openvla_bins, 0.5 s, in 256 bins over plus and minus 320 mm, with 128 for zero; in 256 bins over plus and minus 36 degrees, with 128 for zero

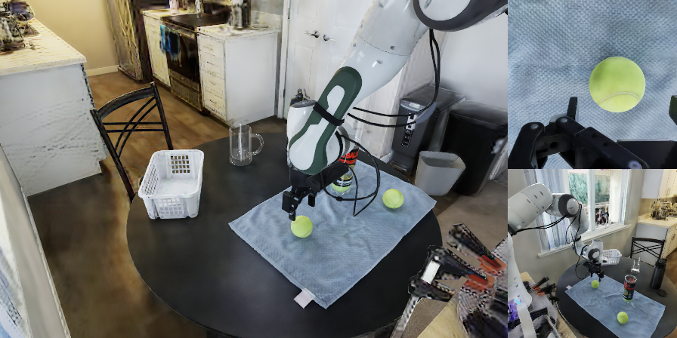R 146 133 993, 6 86 50, -72 38 -58, 88. Camera 744, 1 -84 -55

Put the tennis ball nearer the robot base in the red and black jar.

129 137 134 128 128 128 255
